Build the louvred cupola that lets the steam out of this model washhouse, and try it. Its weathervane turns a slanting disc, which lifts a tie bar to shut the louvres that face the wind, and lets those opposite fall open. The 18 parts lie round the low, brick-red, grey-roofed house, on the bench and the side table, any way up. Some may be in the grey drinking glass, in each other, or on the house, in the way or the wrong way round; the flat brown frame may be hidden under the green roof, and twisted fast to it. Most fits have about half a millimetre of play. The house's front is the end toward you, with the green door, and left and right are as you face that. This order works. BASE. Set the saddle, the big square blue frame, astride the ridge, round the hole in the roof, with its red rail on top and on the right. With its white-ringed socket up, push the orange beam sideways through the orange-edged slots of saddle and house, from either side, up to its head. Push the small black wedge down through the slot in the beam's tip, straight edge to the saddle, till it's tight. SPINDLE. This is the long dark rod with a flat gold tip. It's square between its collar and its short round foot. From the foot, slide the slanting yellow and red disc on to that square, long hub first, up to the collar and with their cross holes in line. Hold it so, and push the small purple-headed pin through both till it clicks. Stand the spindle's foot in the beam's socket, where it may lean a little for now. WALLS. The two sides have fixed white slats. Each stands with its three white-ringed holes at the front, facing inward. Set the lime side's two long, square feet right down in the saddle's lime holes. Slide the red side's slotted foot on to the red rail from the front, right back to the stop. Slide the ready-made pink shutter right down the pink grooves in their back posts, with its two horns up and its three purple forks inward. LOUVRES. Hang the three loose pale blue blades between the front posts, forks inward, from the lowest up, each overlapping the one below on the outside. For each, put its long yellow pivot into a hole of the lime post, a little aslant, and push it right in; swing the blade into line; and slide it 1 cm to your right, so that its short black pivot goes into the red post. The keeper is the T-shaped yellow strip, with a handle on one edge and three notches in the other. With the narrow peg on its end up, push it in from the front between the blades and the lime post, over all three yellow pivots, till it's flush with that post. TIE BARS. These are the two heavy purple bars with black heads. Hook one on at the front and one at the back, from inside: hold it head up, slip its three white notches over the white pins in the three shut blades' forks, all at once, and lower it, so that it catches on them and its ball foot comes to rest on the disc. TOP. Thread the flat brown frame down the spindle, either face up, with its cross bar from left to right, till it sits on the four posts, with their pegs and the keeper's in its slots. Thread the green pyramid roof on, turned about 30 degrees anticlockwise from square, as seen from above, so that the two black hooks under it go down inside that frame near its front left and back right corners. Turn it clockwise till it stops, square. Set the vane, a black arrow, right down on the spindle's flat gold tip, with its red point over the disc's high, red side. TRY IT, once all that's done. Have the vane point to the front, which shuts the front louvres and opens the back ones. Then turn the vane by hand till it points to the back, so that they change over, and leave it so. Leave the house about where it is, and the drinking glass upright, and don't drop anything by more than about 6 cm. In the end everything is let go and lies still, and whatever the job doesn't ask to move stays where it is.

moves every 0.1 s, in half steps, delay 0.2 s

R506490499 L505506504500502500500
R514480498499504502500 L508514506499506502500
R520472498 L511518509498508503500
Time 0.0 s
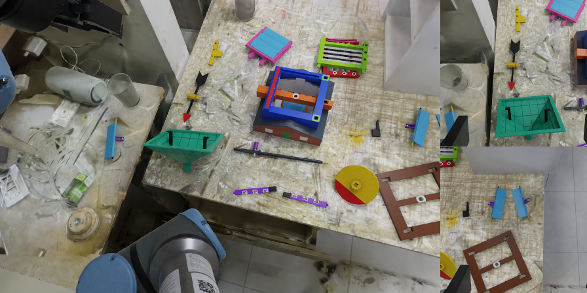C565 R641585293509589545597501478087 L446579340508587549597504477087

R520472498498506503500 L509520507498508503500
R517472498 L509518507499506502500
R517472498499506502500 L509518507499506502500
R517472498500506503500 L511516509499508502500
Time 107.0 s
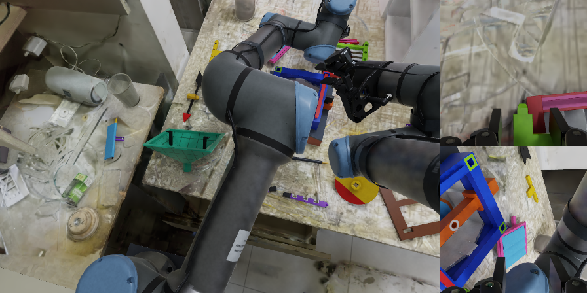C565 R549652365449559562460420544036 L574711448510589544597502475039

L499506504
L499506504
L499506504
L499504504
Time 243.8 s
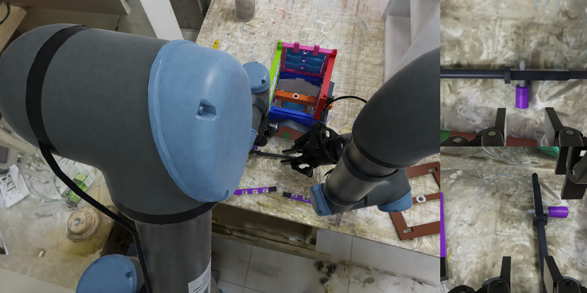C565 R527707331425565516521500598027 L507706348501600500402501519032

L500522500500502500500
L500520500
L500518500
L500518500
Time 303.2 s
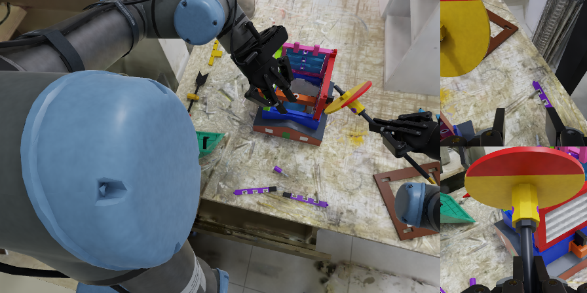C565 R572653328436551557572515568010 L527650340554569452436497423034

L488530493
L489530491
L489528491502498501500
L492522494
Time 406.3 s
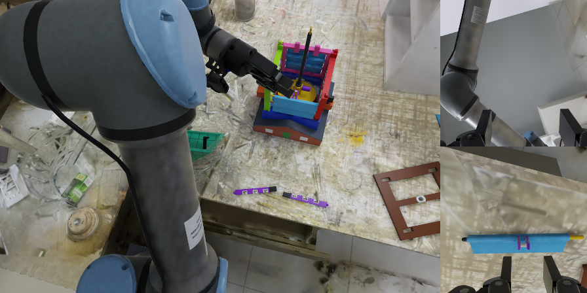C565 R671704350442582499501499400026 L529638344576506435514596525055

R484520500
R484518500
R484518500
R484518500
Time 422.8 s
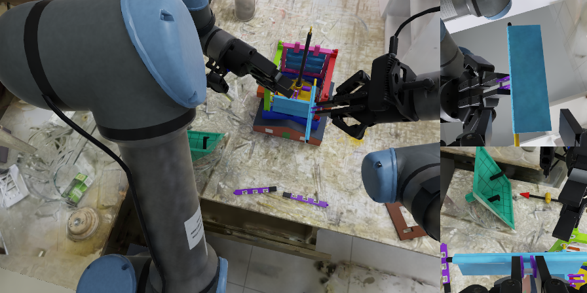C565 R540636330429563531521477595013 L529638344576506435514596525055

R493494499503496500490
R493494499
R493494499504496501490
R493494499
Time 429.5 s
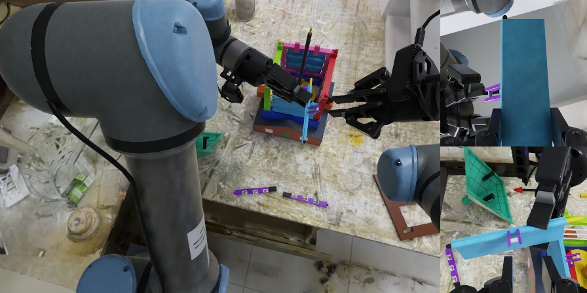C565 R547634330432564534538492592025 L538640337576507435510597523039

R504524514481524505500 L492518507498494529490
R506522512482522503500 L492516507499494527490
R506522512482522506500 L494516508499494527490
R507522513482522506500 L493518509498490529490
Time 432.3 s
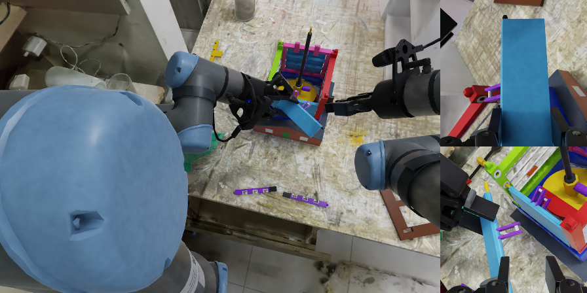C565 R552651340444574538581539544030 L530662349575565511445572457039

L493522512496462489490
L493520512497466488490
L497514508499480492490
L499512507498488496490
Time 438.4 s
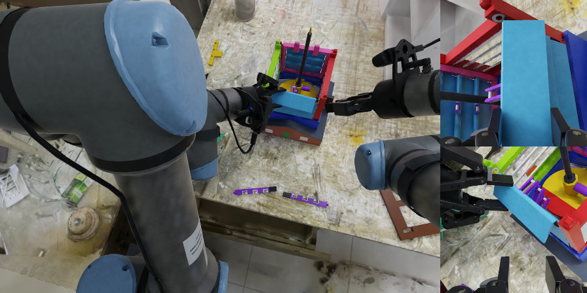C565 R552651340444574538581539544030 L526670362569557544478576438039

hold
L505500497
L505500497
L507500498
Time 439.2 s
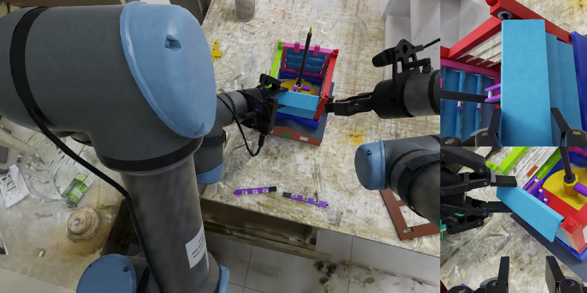C565 R552651340444574538581539544030 L528670362568557547480576438039

L507500498
L507500498
L504500498
L504500498
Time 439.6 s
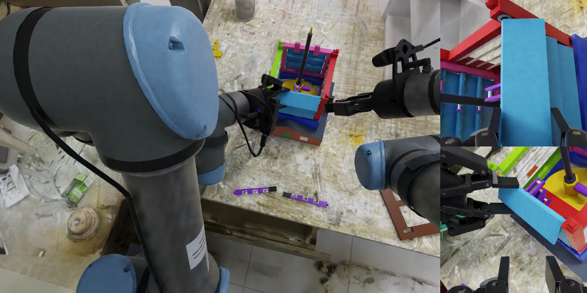C565 R552651340444574538581539544030 L529670361568557547480576438039

L500500500
hold
hold
hold
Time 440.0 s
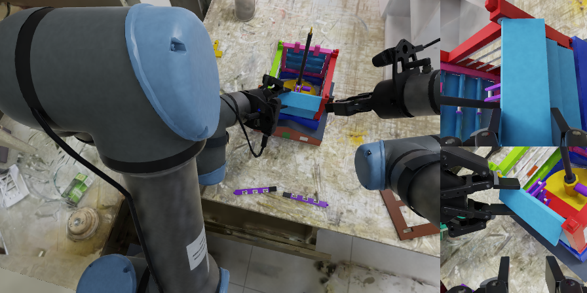C565 R552651340444574538581539544030 L529670361568557547480576438039

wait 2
L499500502500500500514
L499500502500500500513
L500500500500500500513
L500500500500500500510
hold
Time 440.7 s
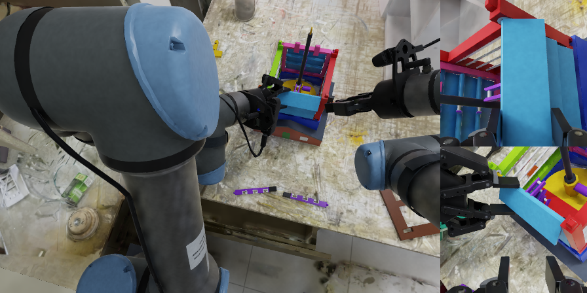C565 R552651340444574538581539544030 L529670361568557547480576438052

hold
R494500498496502502500 L492492494
R488502498493504505500 L484486488
R484502500492506507500 L478480485
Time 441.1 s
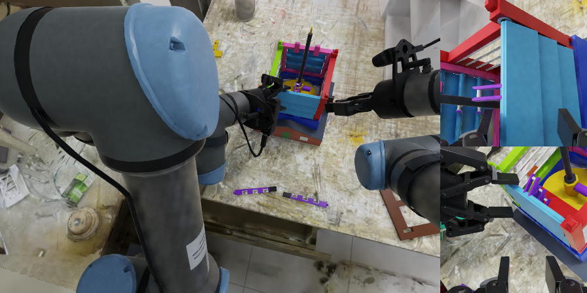C565 R552651340444574537581539543030 L529670361568557547480576438052

R486500502493504505500 L478480485
R486500502495504503500 L478480485
R486500502493504505500 L478476493502502501500
R484500500493504505500 L480474499502504504500
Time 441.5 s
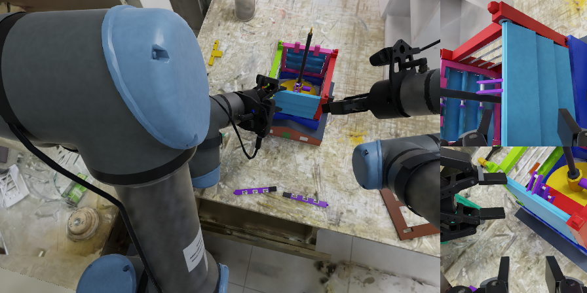C565 R550652340443574536581544539030 L525666358568557547480575438052

R484502500492504507500 L482472506502504504500
R484502500493504505500 L485476503501504506500
R489502501495504506500 L484478510501504506500
R489500501496502505500 L485476516504506508500
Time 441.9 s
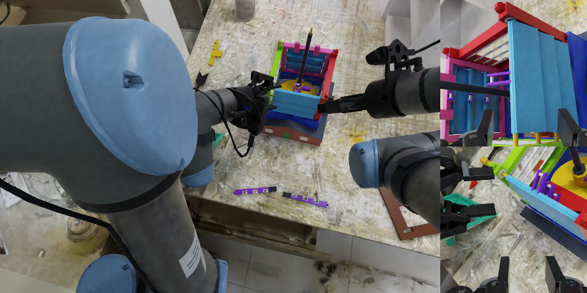C565 R547652340441574534581549534030 L522662359568558545477575438052

R489500501495502503500 L484478523504506508500
R489500501495504503500 L485478522504508508500
R487500500495504503500 L484478523503506510500
R492500501 L488482516502506507500
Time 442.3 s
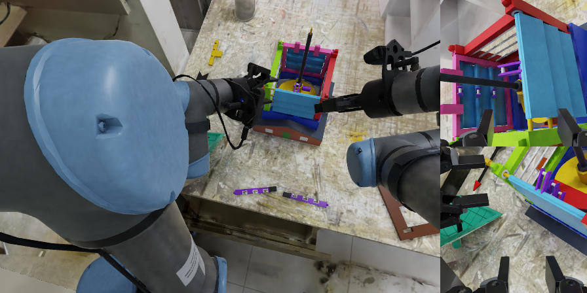C565 R546652340440573533580552531030 L519658362566561544470575441052

R491500498498502503500 L488490518504506508494
R490502500495502503500 L485498522504508508494
R488500498495502503500 L480496528504508511494
R490502500495502503500 L479496527503508512500
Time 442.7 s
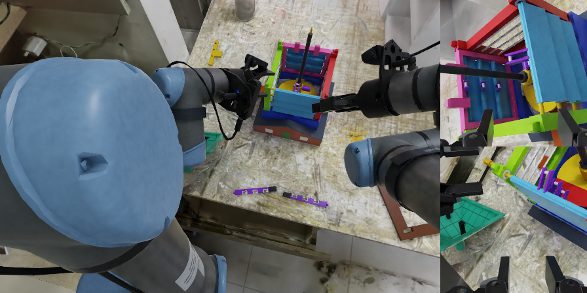C565 R544652340439573533580554528030 L517656365565563542464574444047

R490500500496502505500 L480496528503508512500
R489500501496504505500 L483498525504508511500
R489500501495502503500 L482502526503508510500
R489500501495502503500 L482506526504508511500
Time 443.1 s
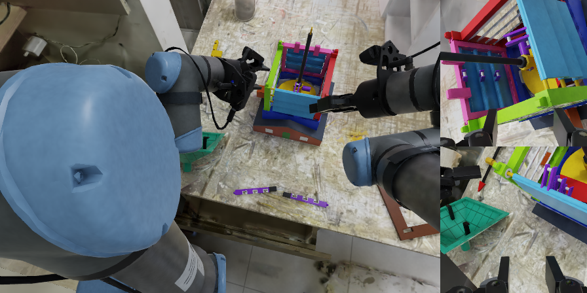C565 R543653340438572531579557525030 L513656370562567539456572447046

R490502500495502503500 L480508528504508511500
R490500500498504503500 L482510526504508511500
R490500500498504503500 L482510526503510510500
R490502500495502503500 L482510526503510510500
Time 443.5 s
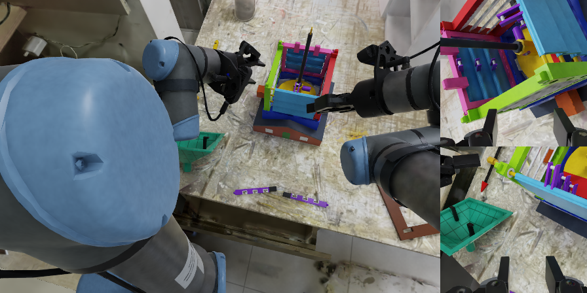C565 R541653340437572530578559521030 L510657375560571538448570451046

R493502499 L485508519501506508500
R493502499496502502500 L485508519501506508495
R493500499498502503500 L484510520503506510495
R490502500498502503500 L483514525504508511495
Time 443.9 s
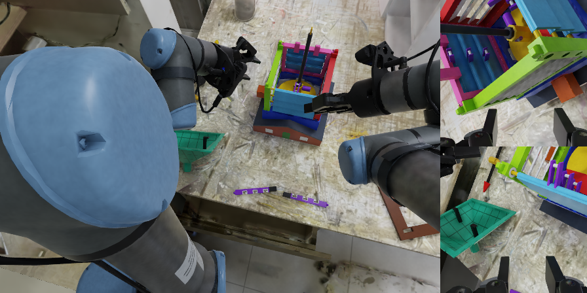C565 R540653340437572529577561519030 L507659379558573536442568455046

R490502500496502505500 L483516525504508511500
R490500500495504503500 L483514525503508510500
R490500500495504503500 L482514526503508510500
R490500500 L484512520501506508500
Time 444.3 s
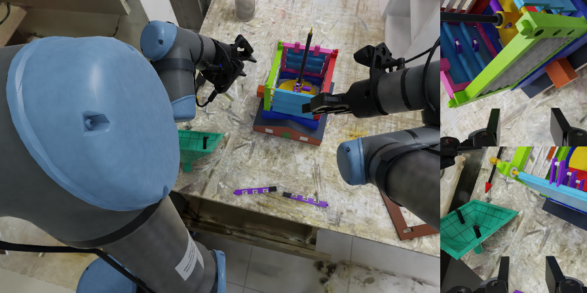C565 R539653340436571529576563515030 L504661383555576535435565460041

R492498501498502503500 L484514520503508510500
R492500501 L484514520503508510500
R492500501495502503500 L483516525503508510500
R492500501 L483518525503508510500
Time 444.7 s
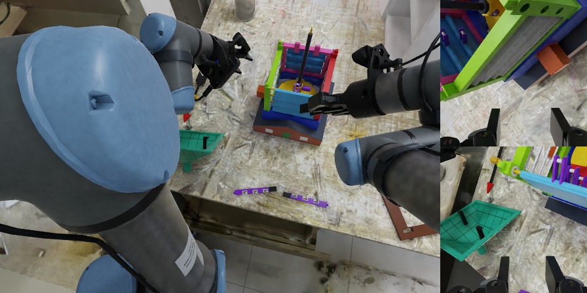C565 R537654340435571528575564513030 L501663387552579533430561464041

R490500500495502503500 L483518525503508510500
R490500500496502505500 L481518523503508510500
R490500500496502505500 L483516522503506510500
R492500501498502503500 L483516522503506510494
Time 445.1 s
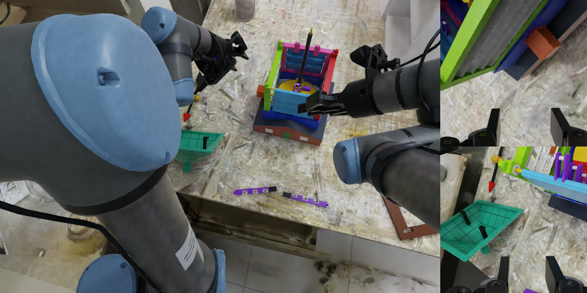C565 R536654340434570527574566510030 L499666392549581532424557469041

R492500501496502502500 L484518523503508510494
R490500500496504502500 L484518523503508510494
R490500500495502503500 L484518523503508510500
R490502500 L481518523503508510500
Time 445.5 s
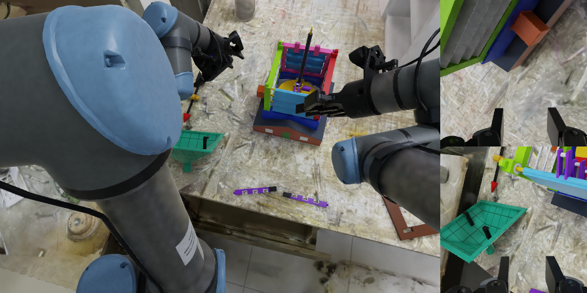C565 R535654340433570527573567507030 L496669396545584531420553474035

R492502501496502505500 L481520523503508510500
R492500501 L481520523503508510500
R493500499 L489512514501504508500
R493500499496502502500 L489512514502504507500
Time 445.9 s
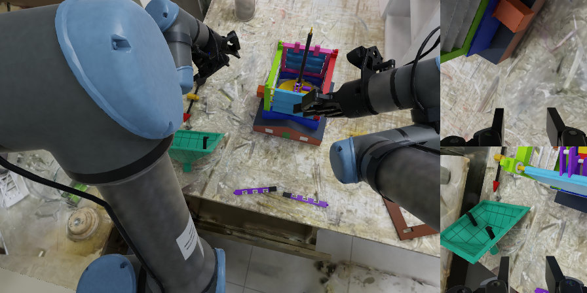C565 R534654341432569526572569504030 L493672400541586531415549479035

R493502499 L489516517501506508500
R491502498495502503500 L486520524503508510500
R490500500 L483520525503508510500
R491500498495502503500 L484520520503508510500
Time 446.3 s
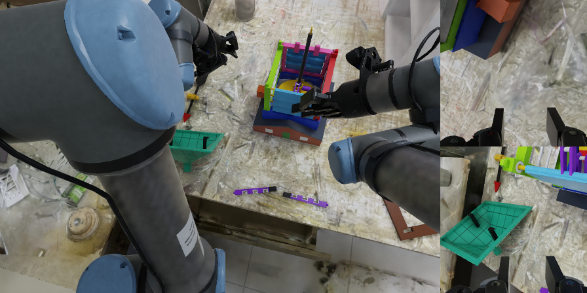C565 R532654341432569526571570502030 L490675403538587530412544482035

R492500501 L484518523503508510500
R492500501495504503500 L483520522503508510500
R492500501 L489514517502506507500
R492500501 L489516517502506507500
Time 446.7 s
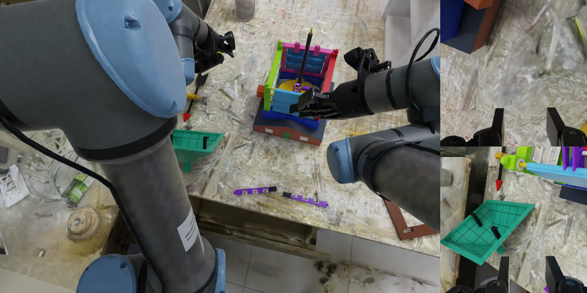C565 R531655340431568525570571498030 L487678407534589530409539487035

R492500501498500503500 L487516520502506507500
R493500499 L485522522503506510500
R493500499496502505500 L484520520503506510500
R493500499498504503500 L483520522503506510500
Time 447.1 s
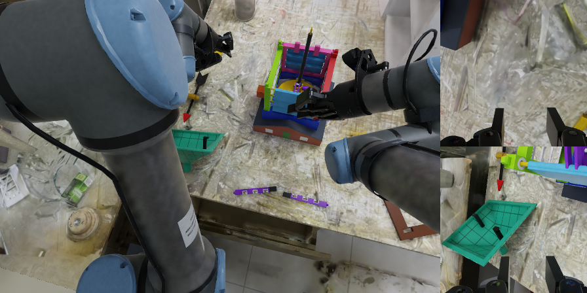C565 R530655341430568524569572496030 L485681411531590530407535492035

R490502500495504503500 L484520523503508510500
R491502498 L484520523503508510500
R493502499 L489516517502506507500
R493500499498502503500 L489516517502506507500
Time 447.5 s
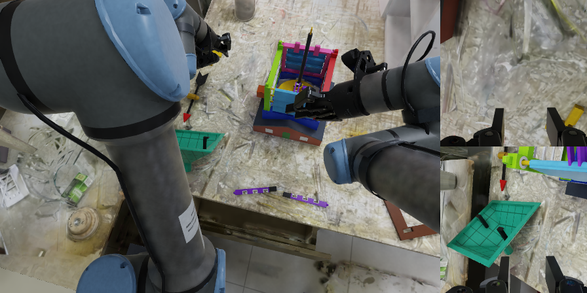C565 R529655341430567524568573493030 L482685415527591530404529496035

R492500501 L488518518502506507500
R492500501496502505500 L484522523503508510500
R491500498496502502500 L485522522503508510500
R491500498 L484522523503508510500
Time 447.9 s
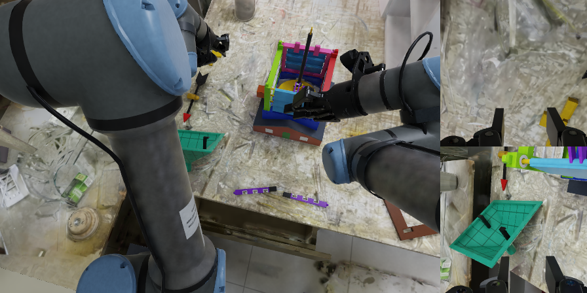C565 R528655341429566524566574491030 L480688418524592531403525501035

R492500501496502502500 L485520522503508510500
R493500499 L485520522503508510500
R493500499496502505500 L488518518502506507500
R493500499 L488520518502506507500
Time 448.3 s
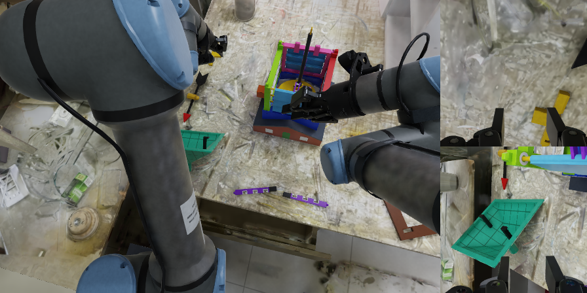C565 R527655341428566523565575488030 L477691422520593531402519506035

R493502499 L488520518502506507500
R496500499499502502500 L484522520503506510500
R496500499 L485522522503506510500
R496500499496502502500 L487520520503506510500
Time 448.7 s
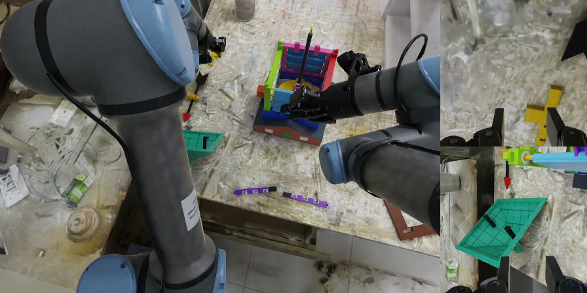C565 R526655341428565523564576487030 L475695426517593532402514510035

R494502498 L488518518502508507500
R496502499 L490518515502506507500
R496500499 L490516515501506506500
R496500499 L490514513501504506500
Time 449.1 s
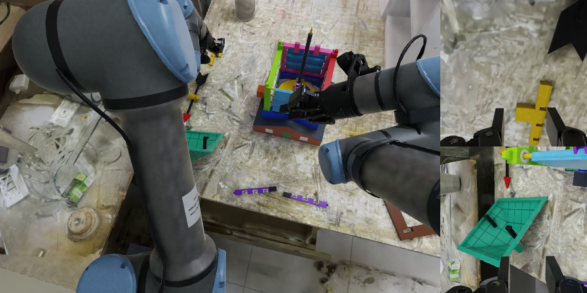C565 R525655341427565523563576485030 L472698429513594532401509514035

R496500499499502502500 L494510511
R497500500 L493512509502502504500
R497500500 L493510509
R496500499499500502500 L491512508502504504500
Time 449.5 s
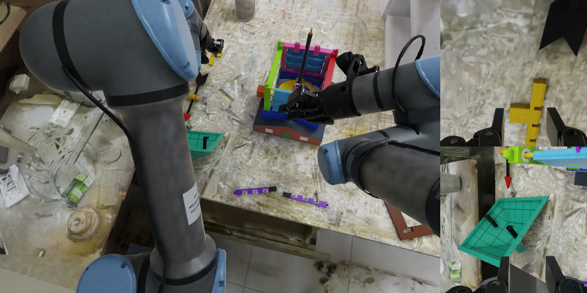C565 R525656341427565523563576484030 L471700431511594533402506516035

R496500499 L494510508
L494510508501502506500
R497500500499502502500 L495508506
L495508506500502503500
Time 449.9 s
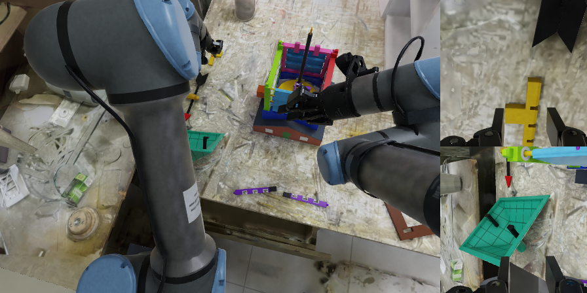C565 R525656340427564523562576483030 L470702433510594533402504518035

R497500500 L498506506
L496506505502502501500
L496506505
R497500500 L496506505500502503500
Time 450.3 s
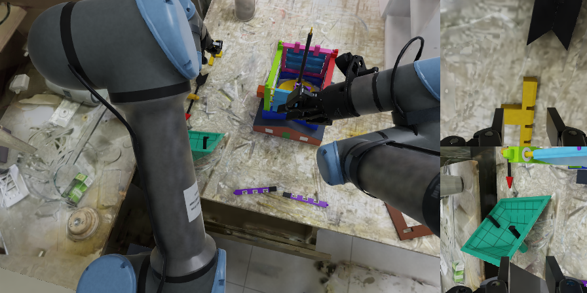C565 R524656341427564523562577483030 L469703434509594533402503519035

R497500500497500500500 L498508503
L498506503
L499506502500502503500
L498504503
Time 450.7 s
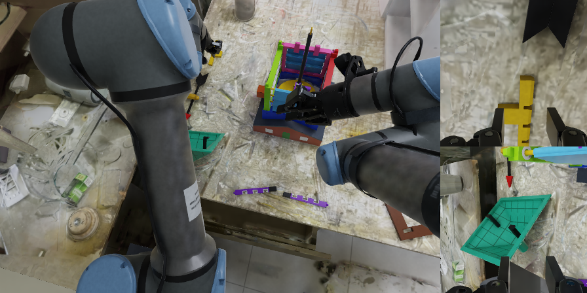C565 R524656340427564522562577482030 L469704434508594534402502520035

L498506503
R500500500 L498506503
R499500502499502502500 L498506503
L498504503500502503500
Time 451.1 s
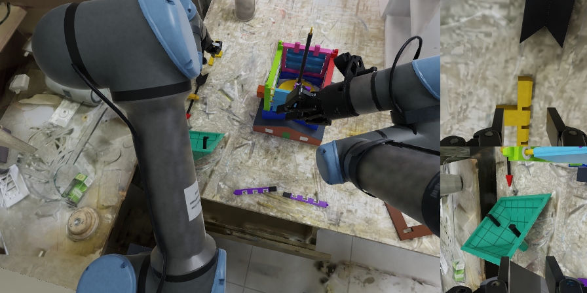C565 R524656340427564522562577482030 L469704435508594534402500521035

R497502500 L496504505
R498502499 L498504503
hold
hold
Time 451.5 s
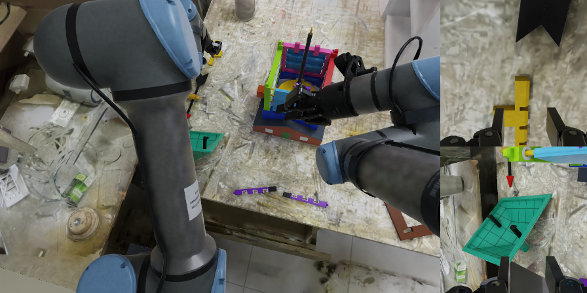C565 R524656341426564523561577481030 L468705435507594534402499521035

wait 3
L500508503
L501516506
L502520507
L502520507
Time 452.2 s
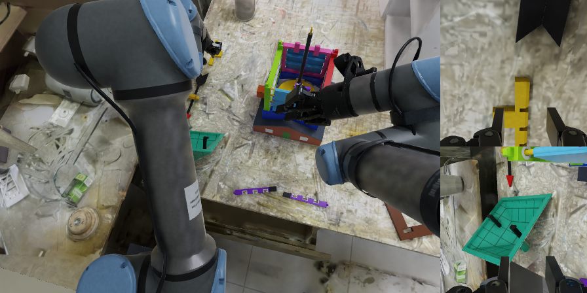C565 R523656341426564522561577481030 L468707436507594534402499521035

L502520507
L501520508
L502518507
L501514506
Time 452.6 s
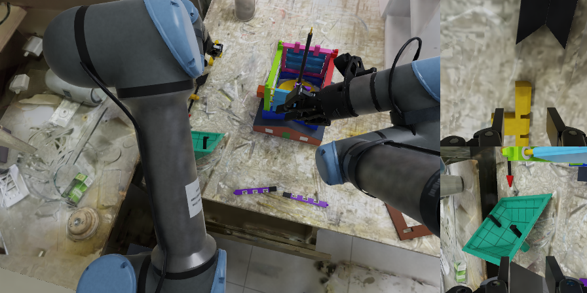C565 R523656341426564522561577481030 L468710437507594534402499522035

L500512503
L499512504
L502512504
L501512506
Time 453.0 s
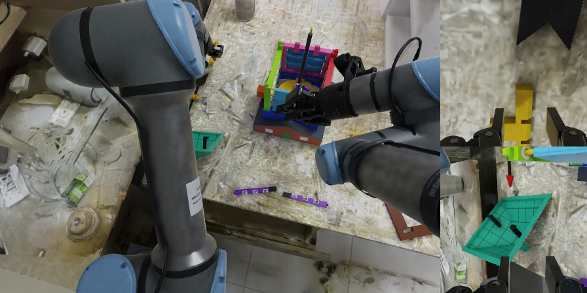C565 R523656341426564522561577481030 L469713438507594534402499522035

L502510504
L500510503
L500508503
L500508503
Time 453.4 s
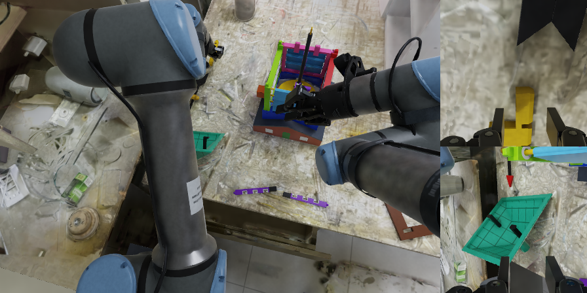C565 R523656341426564522561577481030 L469715439507594534402499522035

L500506503
L502506501502500501500
L502506501
L500506500
